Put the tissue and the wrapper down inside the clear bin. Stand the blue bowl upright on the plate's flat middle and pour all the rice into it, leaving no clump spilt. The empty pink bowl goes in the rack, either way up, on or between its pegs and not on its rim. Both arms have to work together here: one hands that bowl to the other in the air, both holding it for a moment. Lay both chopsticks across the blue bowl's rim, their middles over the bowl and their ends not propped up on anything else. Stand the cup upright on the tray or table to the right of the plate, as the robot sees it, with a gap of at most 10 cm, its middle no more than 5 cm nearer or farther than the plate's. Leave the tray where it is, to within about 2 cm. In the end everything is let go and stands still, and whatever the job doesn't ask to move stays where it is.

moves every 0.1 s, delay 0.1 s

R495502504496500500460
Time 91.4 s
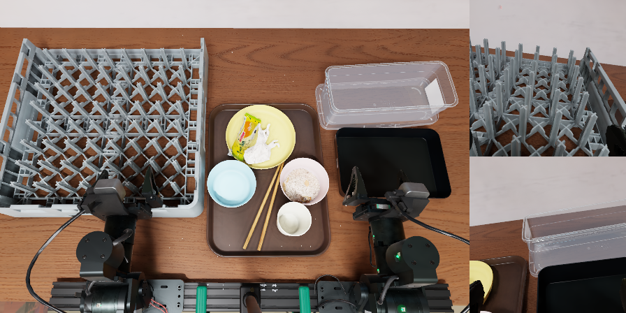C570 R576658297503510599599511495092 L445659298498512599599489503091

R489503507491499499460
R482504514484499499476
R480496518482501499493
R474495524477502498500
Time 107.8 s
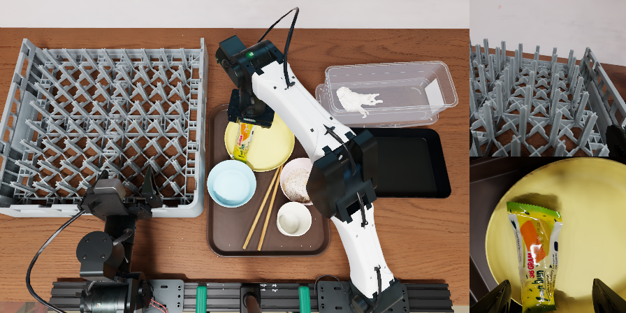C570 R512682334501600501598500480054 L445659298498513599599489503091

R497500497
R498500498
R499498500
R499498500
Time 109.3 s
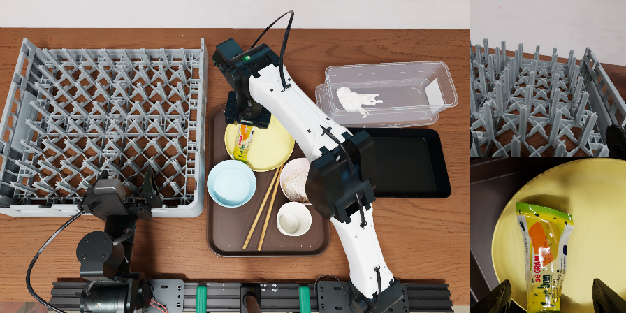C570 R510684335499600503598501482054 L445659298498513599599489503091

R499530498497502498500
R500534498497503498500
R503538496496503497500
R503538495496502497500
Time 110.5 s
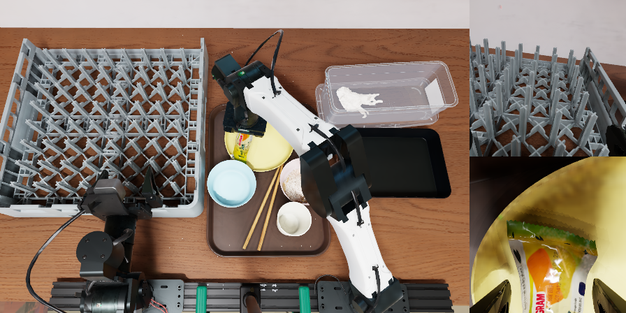C570 R509696334500600502598501482054 L445659298498513599599489503091

R501503500
hold
hold
R500500501500500500474
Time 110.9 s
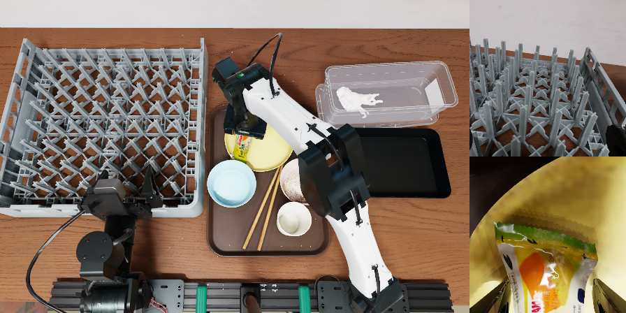C570 R509698334500600501598500481054 L445659298498513599599489503091

R500500501500500500473
R500500501500500500487
R500499501500500500493
R500499501500500500493
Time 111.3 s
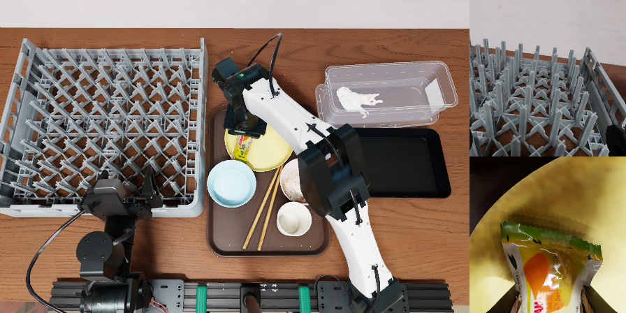C570 R509698334500600501598500480035 L445659298498513599599489503091

R500499501501500500493
R500499501
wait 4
R505482510501501501490
R510465519502503501490
R509438520507505504504
R510423519511507507500
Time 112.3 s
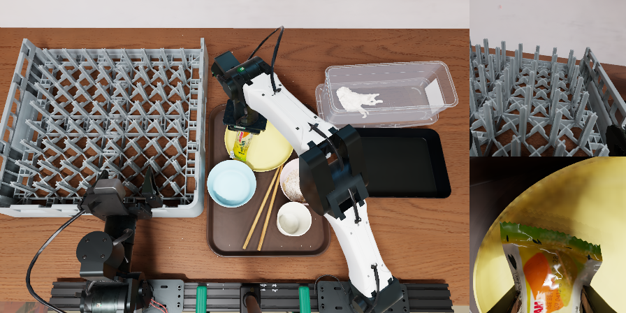C570 R509692336500600502598500479035 L445659298498513599599489503091

R511422507511510508490
R508414503514513510490
R525416506515520510504 L504500498498503503460
R544425510514525510500 L508500497496507506460
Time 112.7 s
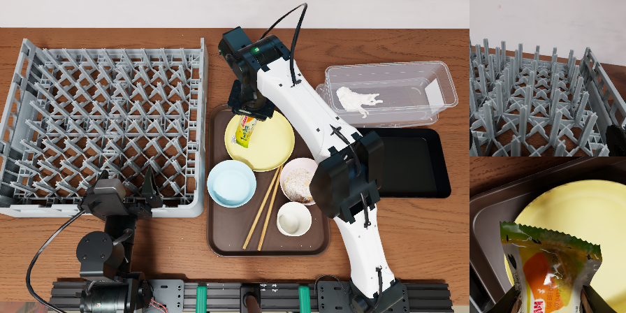C570 R512672339494599512595510469035 L445660298499514599599489503070

R569450513510529507490 L515496494494513511470
R581472516507530505490 L520488492494518514488
R584486515505530504504 L527484489493524519495
R583490514504529503500 L533484487491529523500
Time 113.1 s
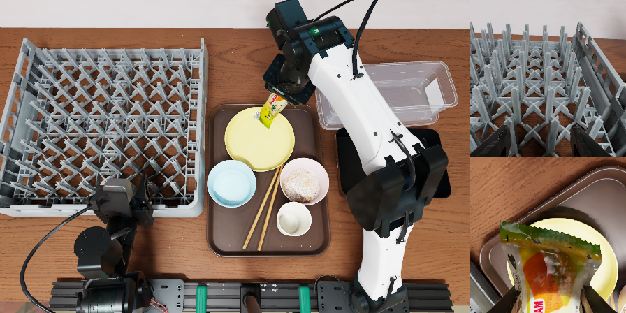C570 R532663344493597522582518445035 L449663296508526596600498493041

R582487513505528503490 L537484486490533526500
R581484513506527504490 L538484486491535527500
R581483513506527504504 L539484486491537527500
R580483512506527504500 L538485486491537527500
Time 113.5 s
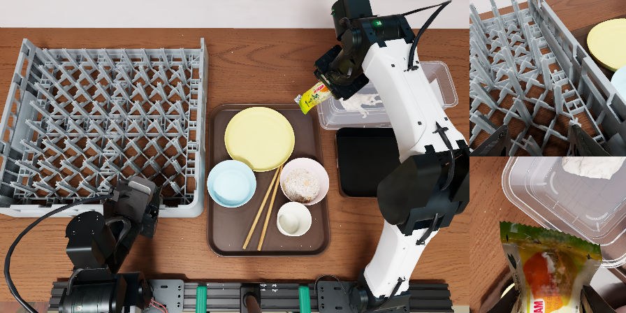C570 R560664350498597525560521423035 L459663291527548583591515461041

R578484514507527504500 L535485487492536527500
R576484518508527504490 L533486488492534526500
R576489521507527504490 L529488490492532526500
R577498520504527504504 L527489491492531526500
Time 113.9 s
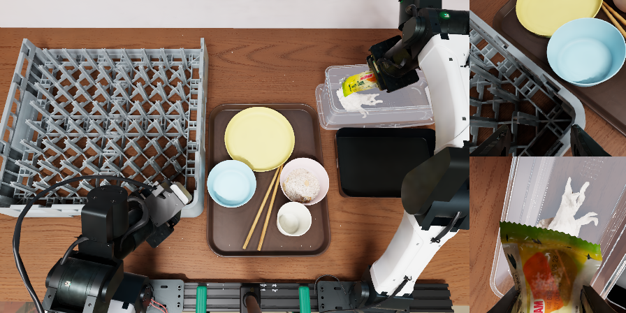C570 R587661354505595531533528410035 L472662284541571557562524425041

R563519513497522505500 L526489492492530526500
R550536509492517505490 L526489493492530525500
R527547504488510506490 L529493492493528523500
R513551502488505505504 L532497491494526521500
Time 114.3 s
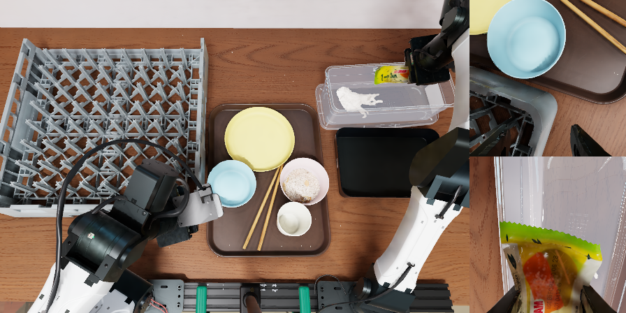C570 R608669359508597524510524403035 L482662278534590527524520405041

R505543501492502504500 L535514495497517514500
R504535501496501503500 L538527502502507506500
R504529502498501502490 L527532510503500502500
R504533498497501502490 L512536511499495503500
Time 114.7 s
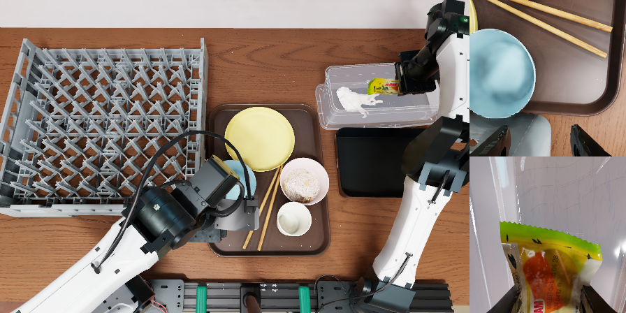C570 R610685360506599516507515401035 L497670277527595518500518402041

R503527495496501502504 L501524508499495503500
R502518493496501502500 L498513503499496502500
R503507495498501502500 L497505500500497501500
R503503496499501502490 L498503501
